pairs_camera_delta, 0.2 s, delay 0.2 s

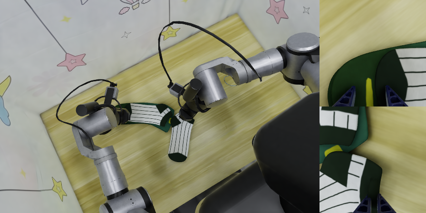R 112 31 980, -18 31 94, 64 -69 35, 9. L -159 24 1009, 15 -16 98, 99 10 -13, 35. Camera 1002, 0 -26 -97

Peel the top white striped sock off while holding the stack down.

R: position x=+9 y=-3 z=+6 rotation rx=+1.1 ry=-3.5 rz=-16.6 grip=-9 | L: position x=+0 y=+0 z=+0 rotation rx=+0.1 ry=+0.0 rz=+0.0 grip=+1
